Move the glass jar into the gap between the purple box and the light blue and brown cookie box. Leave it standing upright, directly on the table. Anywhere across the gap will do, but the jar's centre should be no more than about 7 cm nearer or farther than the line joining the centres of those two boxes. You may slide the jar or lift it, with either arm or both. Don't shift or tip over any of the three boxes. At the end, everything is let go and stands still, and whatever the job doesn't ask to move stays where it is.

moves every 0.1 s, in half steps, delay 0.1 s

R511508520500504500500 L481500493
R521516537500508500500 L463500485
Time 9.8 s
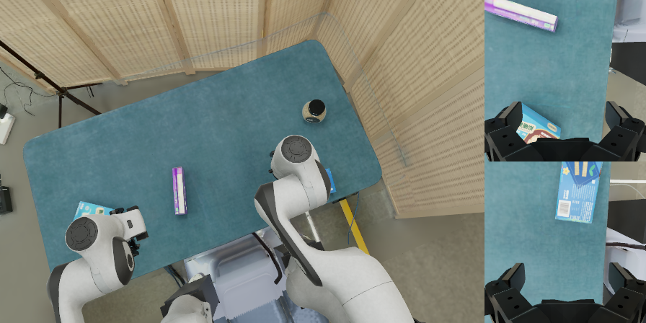C579 R531764289500600497534497406085e573676182 L413761247498600500537501407085e458677136

R534526562500512500500 L440500477
R546536580499514498500 L421500469
R553542590499516498500 L414500467
R542534570497510497500 L436500476
R542534572497510497500 L436502478
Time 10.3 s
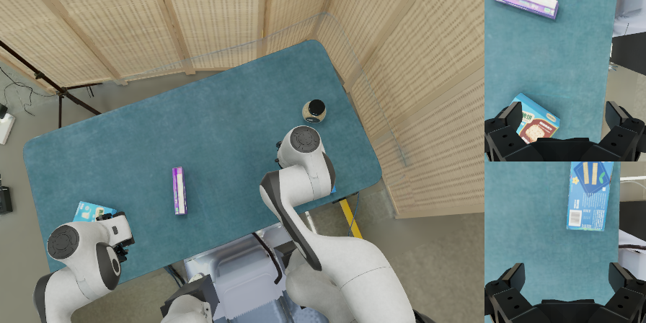C579 R536768298498600499527499404085e571674188 L403761242499600501538501408085e458677136

R543534577497510495500 L429504478
R550536587499512496500 L418504475
R542532570499508496500 L429504478
R546536573497510495500 L429506478
R546538578497510495500 L427506479
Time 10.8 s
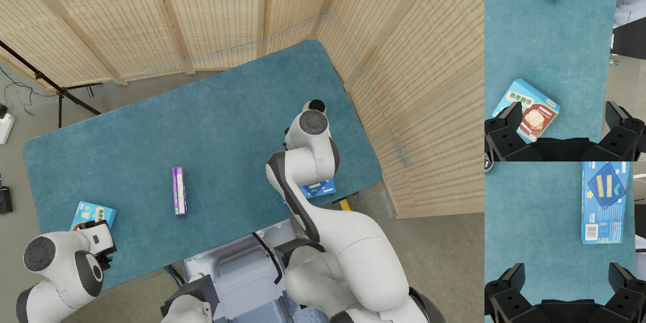C579 R542773310498600499519499402085e567670200 L392761238499600502538502408085e457677137

R552540588499512496500 L419506477
R544534573499508498500 L433506481
R545536575499510498500 L442506484
R546538578499510498500 L449506488
R550540587499512498500 L451506488
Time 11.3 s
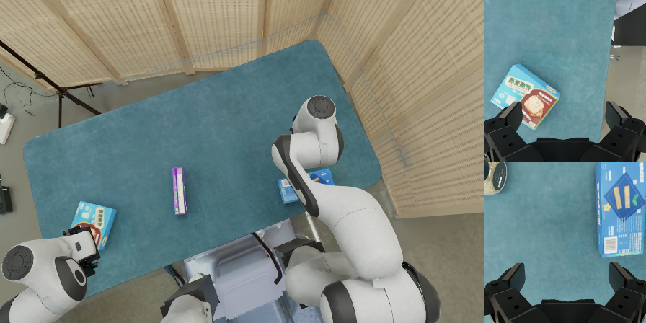C579 R549778322498600499511499401085e564669213 L382761234499600502538502408085e456675140

R542534570497508497500 L459506490
R541538574497510497500 L469506493
R542540579499510498500 L478506496
R546542588499512498500 L484506498
R538536571498510499500 L486506498
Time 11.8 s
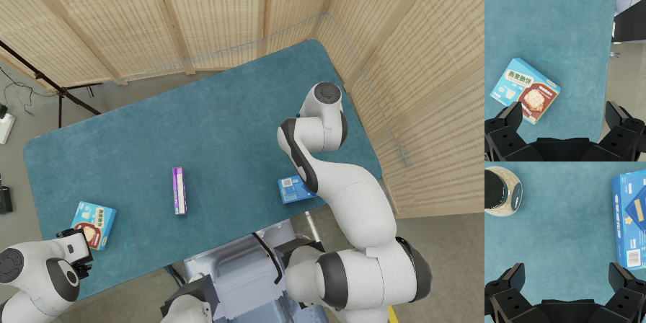C579 R556783334500600499504499400085e562670225 L378761232499600501538502408085e454675141

R539540576498512501500 L488504499
R540540580499514502500 L492504500
R543544589499514502500 L496502499
R535538572500510500500
R537540575498512499500
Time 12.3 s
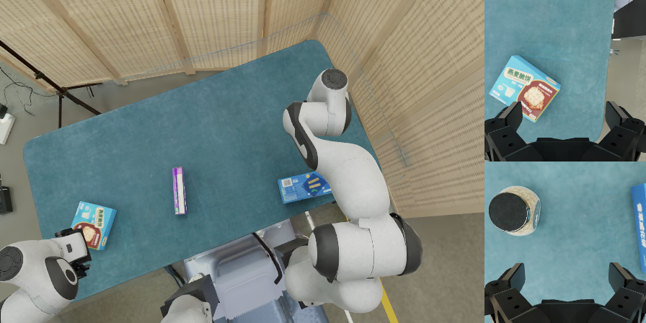C579 R563788346500600500496500400085e561673238 L376762232498600500537501407085e454674143

R538542579499512502500
R543544589499514502500
R537538573499512502500
R537550569500512500500
R530556563500510500500
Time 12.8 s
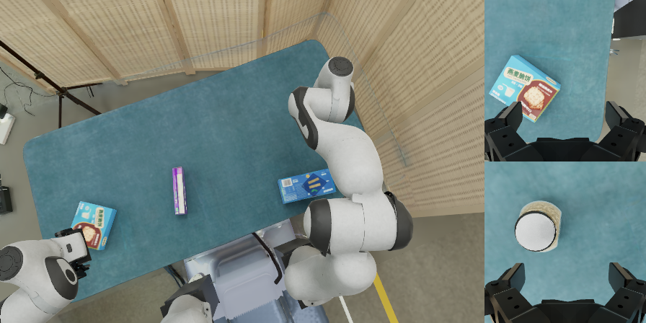C579 R570793358500600500489500401085e560678250 L376762232498600500537501407085e454674143

R527558558500510500500
R524554553499510502500
R522548546499510502500
R517542536500508500500
R511538526
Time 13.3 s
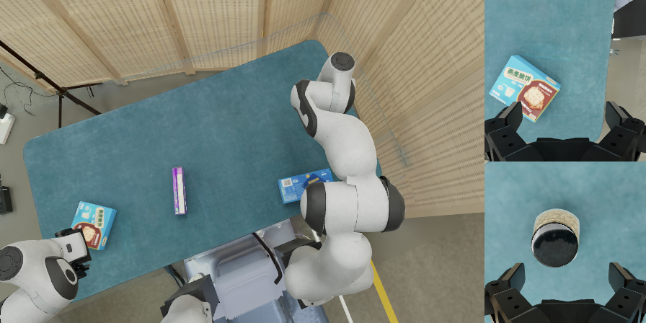C579 R574801366500600500484500401085e560684260 L376762232498600500537501407085e454674143

R507534521
R506532516
R504530514
R504530514
R504530514
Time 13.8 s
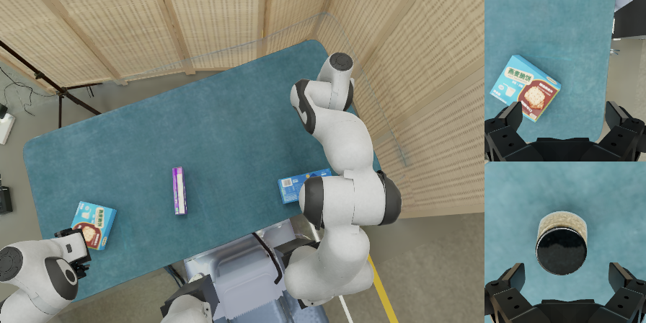C579 R574805367501600500483500401085e560686263 L376761232498600500537501407085e454674143

R505526512
R505520512
R506516510
R504512509
R504512509
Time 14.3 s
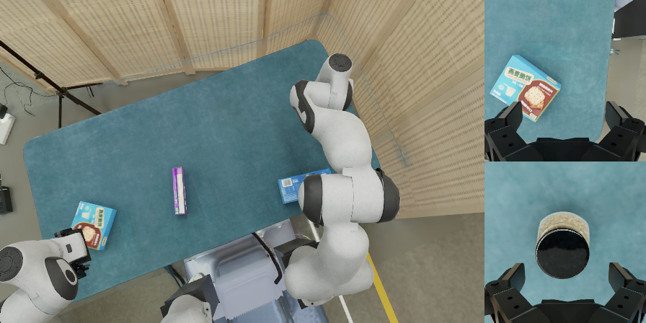C579 R575807367501600500483500401085e560687264 L376761232498600500537501407085e454674143

R504512509
R504512507
R502510507
R501506504
hold
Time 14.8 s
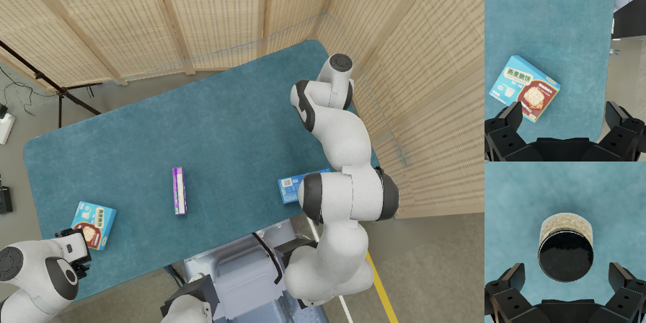C579 R575808368500600500482500402085e560688265 L376762232498600500537501407085e454674143

hold
R498496499
R499496498
R499498498
R499498496
R499498496
R499498496
R499498496
R499498496
R504510495499506502500
R510520494499512502500
R510544494500512500500
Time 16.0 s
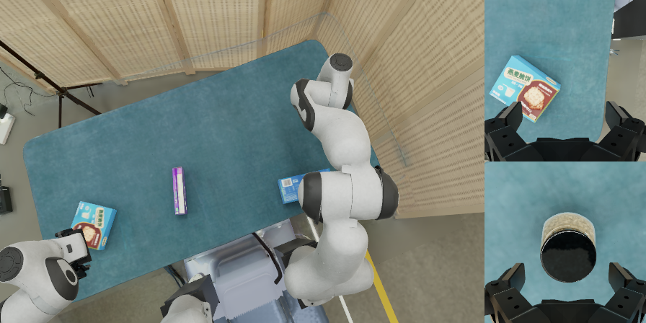C579 R575809369500600500481500402085e560689266 L376761232498600500537501407085e454674142

R509560496498510499500
R505570497499506498500
R500562500
R499552502
R499540502
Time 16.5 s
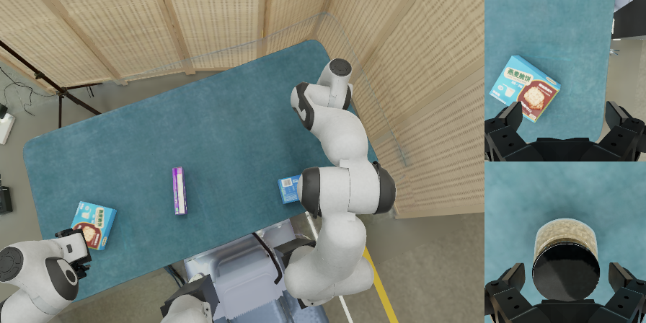C579 R577817368500600499478499402085e560691269 L376761232498600500537501407085e454674142

R499532504
R499528504
R499528504
R501526504
R501526504
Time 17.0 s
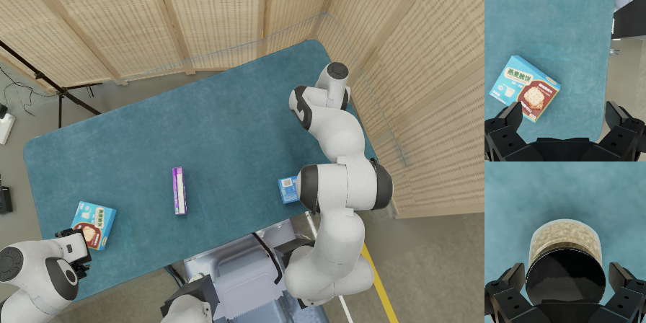C579 R576822368500600499478499403085e560694272 L376761232498600500537501407085e454674142

R501524504
R501520504
R501514504
R501510504
R501508504
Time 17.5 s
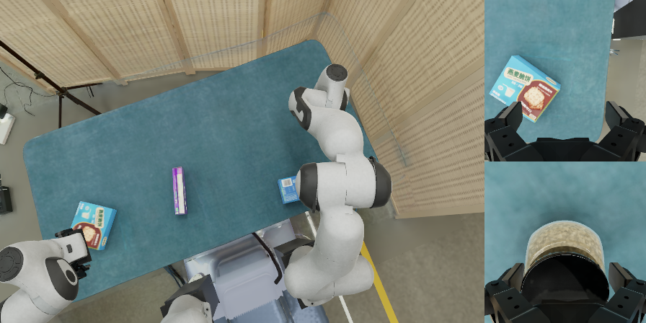C579 R577825368500600499477499403085e560695273 L376761232498600500537501407085e454674142

R498506506
R498508506
R499506504
R501506502
R501504502
R501502502500502500460
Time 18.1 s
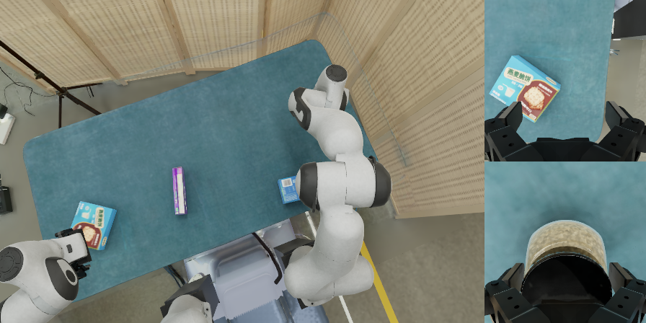C579 R577826368500600500477500403085e560695273 L376761232498600500537501407085e454674142

R499500502500500500460
R499498502500500500460
R499498502500500500460
R499498502500500500460
R499498502500500500460
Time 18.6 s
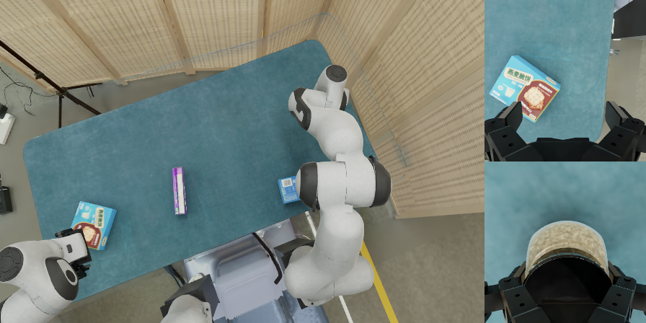C579 R577826368500600500476500403069e560695273 L376761232498600500537501407085e454674142

R499478502500500500460
R499458502
R500422500
R499388498
R493378488
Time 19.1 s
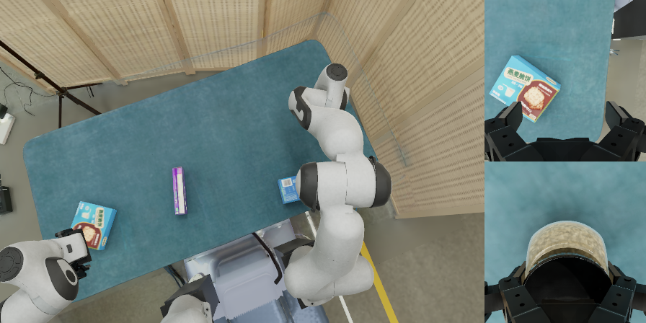C579 R576823370500600501476501403069e560695272 L376761232498600500537501407085e454674142

R490380478
R495410474
R498444470495498496490
R502470470495498496490
R504484470495498496490
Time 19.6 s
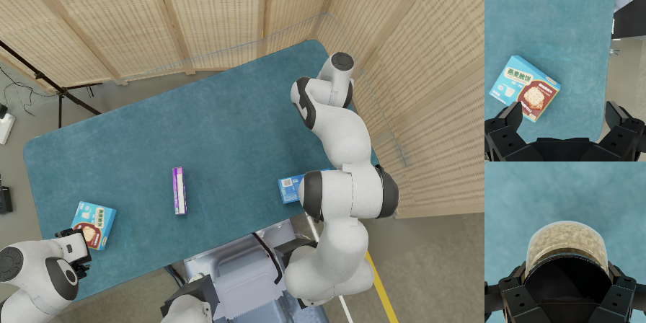C579 R574808371498600502476502403069e560689267 L376761232498600500537501407085e454674142

R504486470495498495490
R506484473495498495490
R505482476495498495490
R501482482
R501486490
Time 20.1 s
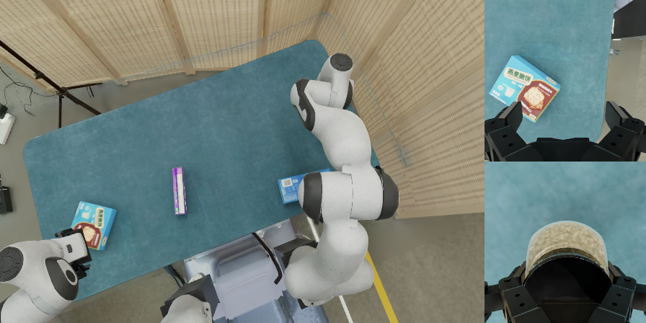C579 R575808368500600500476500403069e560688266 L376761232498600500537501407085e454674142

R500492494
hold
R502504501
R501506502
R501506504
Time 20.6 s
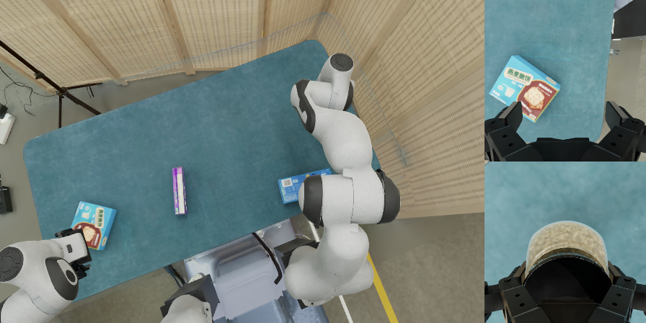C579 R575806367500600499477500403069e559686263 L376761232498600500537501407085e454674142

R500504506
R500504506
R500504506
R500504506
R500504506
R484492498
R468480489
R443478475
R422478459
R413480446
R410482437
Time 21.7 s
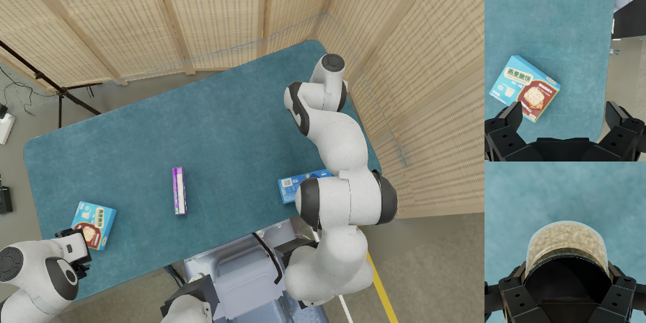C579 R566805365501600499477499403069e557685261 L376761232498600500537501407085e454674142

R412486436
R412486436
R437488451505500504490
R438488453505500504490
R437490453505500504490
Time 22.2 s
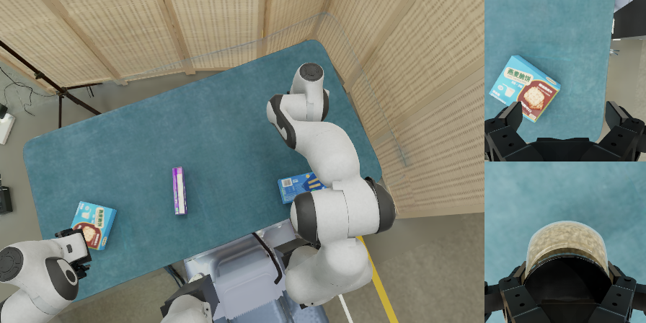C579 R551805356501600497477498403069e554681256 L376761232498600500537501407085e454674142

R426490448506500502490
R439490458506500502490
R432488454506500502490
R430488453506500502490
R423488449506500502490
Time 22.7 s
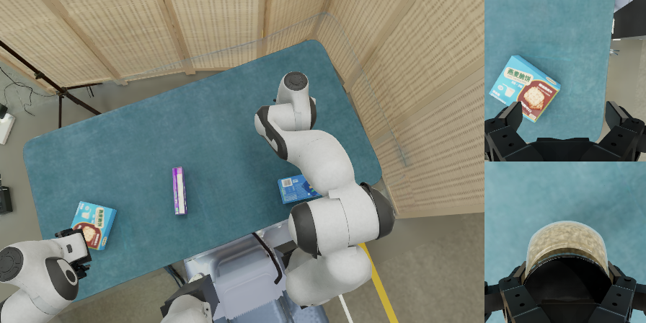C579 R539805349501600497477498403069e552679251 L376761232498600500537501407085e454674142

R439490458506500502490
R437490457505500504490
R434490454505500504490
R427490450505500504490
R441490460506500502490
